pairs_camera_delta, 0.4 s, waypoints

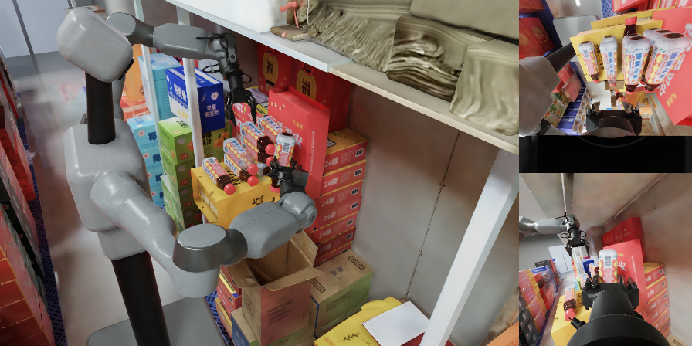R 79 -47 1263, -8 -48 87, 98 12 16, 56. L -51 -173 1334, 23 97 -6, 91 -19 37, 73. Camera 1428, 0 -83 -55

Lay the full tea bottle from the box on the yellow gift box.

R: position x=-1 y=-23 z=-9 rotation rx=+5.9 ry=-2.1 rz=-4.1 grip=-20 | L: position x=+32 y=-2 z=-16 rotation rx=-6.5 ry=+3.4 rz=-1.5 grip=+7
